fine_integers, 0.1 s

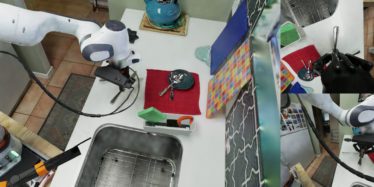R 461 -365 80, -1 -4 -100, -4 100 -4, 12. Camera -87 -782 958, 52 30 -80, 52 -85 1
46092,-36540,7992,553,-31344,563,1222

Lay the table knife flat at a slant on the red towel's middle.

49625,-39541,8173,1844,-31263,134,1
